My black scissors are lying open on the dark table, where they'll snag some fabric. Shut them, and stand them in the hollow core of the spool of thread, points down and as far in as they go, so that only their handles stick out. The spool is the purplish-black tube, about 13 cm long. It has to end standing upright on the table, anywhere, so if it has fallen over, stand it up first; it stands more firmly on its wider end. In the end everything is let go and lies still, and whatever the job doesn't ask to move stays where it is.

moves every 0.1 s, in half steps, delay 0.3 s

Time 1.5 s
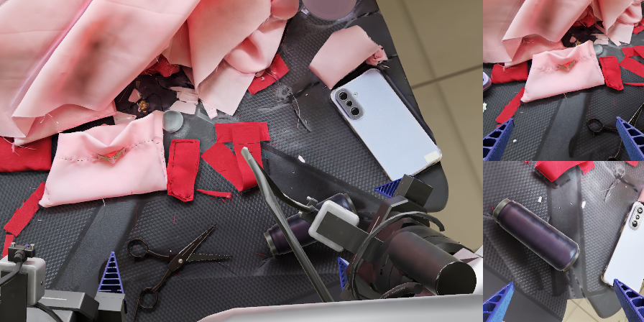C576 R536703285477590538543474587098e593649214 L447694276507560580600500492103e441629158

R473514503491468479500
R473514503489468478500e473498579
R475514503489470478500e471494581
R475512505491470479500
R475514503491470479495
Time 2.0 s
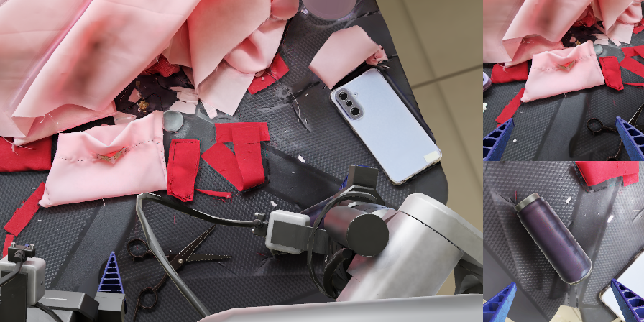C576 R529707285488596523511478597095e585653232 L447694276507560580600500492103e441629158

R475514503491470479495
R486508502494484487500e481482552
R488506500493486489500e487478555
R491508505494480485500
R485508504496482485500
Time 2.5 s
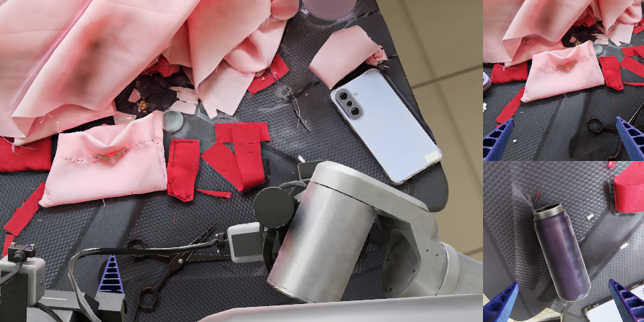C576 R523710285500599514484487598090e576652248 L447694276507560580600500492103e441629158

R492506501497490492500e487480539
R496504501497492494500e493478537
R497504504497490492500
R492504503497488492500
R490506501495488491500e477478533
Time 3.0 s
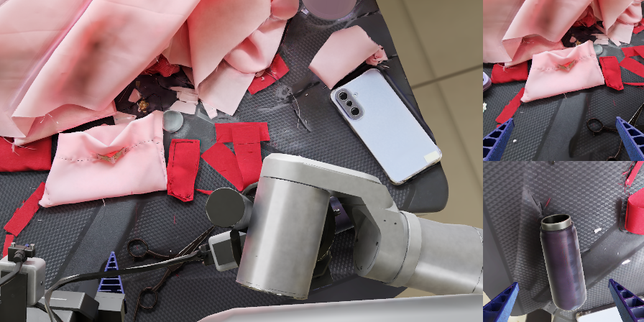C576 R519712285509599509470494595090e570646260 L447694276507560580600500492103e441629158

R492506501495488489500e479470540
R499502508501492492500
hold
Re501492508
Re501492508
